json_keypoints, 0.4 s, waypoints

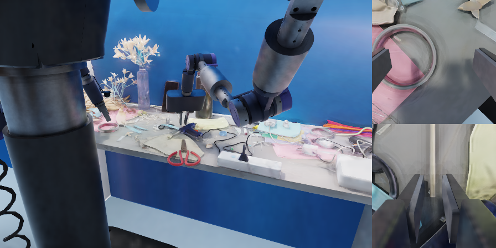R 589 -28 27, 36 23 -90, 52 -86 -2, 15. L 413 246 80, 24 -25 -94, -73 -68 -1, 70. Camera -386 -418 426, 87 33 -36, 36 -93 0
{"right": {"points": [545.9, -56.4, 135.0, 579.9, -13.5, 26.8, 597.9, -43.3, 26.2]}, "left": {"points": [384.0, 275.8, 192.9, 380.3, 215.4, 80.0, 445.9, 276.8, 80.8]}}

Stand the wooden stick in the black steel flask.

{"right": {"points": [545.1, -55.1, 131.1, 580.0, -12.9, 23.0, 597.4, -42.0, 22.5]}, "left": {"points": [384.2, 275.9, 193.1, 380.5, 215.4, 80.1, 446.2, 277.0, 80.9]}}
